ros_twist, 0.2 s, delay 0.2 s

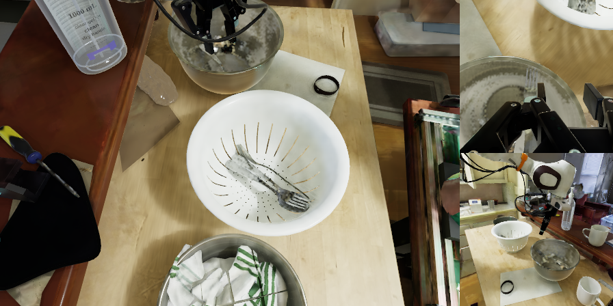R 581 -99 205, -20 19 -96, 62 79 3, 46. Camera 465 303 579, 11 -44 -89, -97 -24 0

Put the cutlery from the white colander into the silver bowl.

twist: {linear: {x: -0.146, y: 0.214, z: -0.016}, angular: {x: -0.05, y: -0.05, z: 0.14}}
gripper: {position: 0.062}
